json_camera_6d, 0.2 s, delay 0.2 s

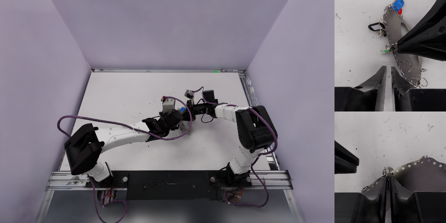R 72 34 871, -95 14 30, 20 -48 86, 2. L 32 50 824, 25 -33 91, 96 -2 -27, 10. Camera 854, 0 -52 -86
{"right": {"position": [0.072, 0.034, 0.871], "rotation": [-0.258, -0.867, -0.426, 0.198, -0.479, 0.855], "gripper": 0.002}, "left": {"position": [0.032, 0.050, 0.824], "rotation": [-0.107, -0.945, -0.310, 0.962, -0.020, -0.271], "gripper": 0.010}}

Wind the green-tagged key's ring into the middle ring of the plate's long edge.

{"right": {"position": [0.074, 0.030, 0.872], "rotation": [-0.260, -0.847, -0.463, 0.228, -0.520, 0.823], "gripper": 0.000}, "left": {"position": [0.031, 0.057, 0.828], "rotation": [-0.101, -0.956, -0.275, 0.962, -0.023, -0.273], "gripper": 0.010}}
